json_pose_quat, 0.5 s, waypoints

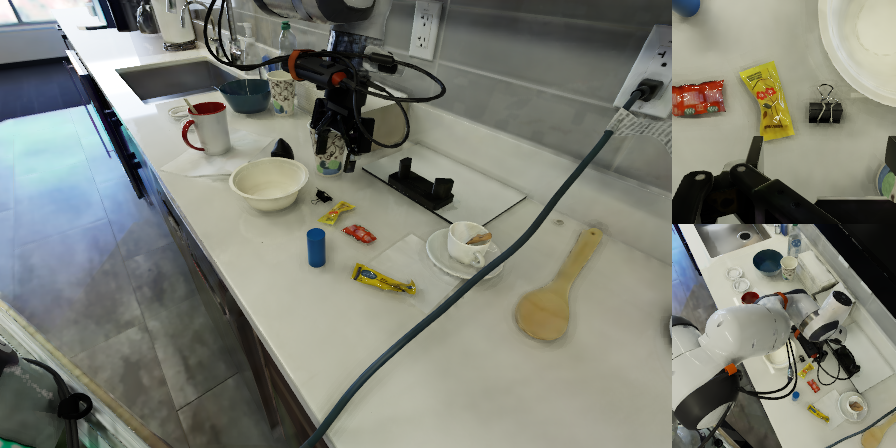R 555 -109 83, -23 7 -97, 38 92 -3, 84. Camera 80 -399 393, 66 40 -64, 51 -86 0
{"arm": {"position": [0.555, -0.109, 0.083], "rotation": [0.121, -0.196, -0.973, -0.009], "gripper": 0.084}}

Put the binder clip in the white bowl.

{"arm": {"position": [0.558, -0.096, 0.085], "rotation": [0.105, -0.229, -0.968, -0.021]}}
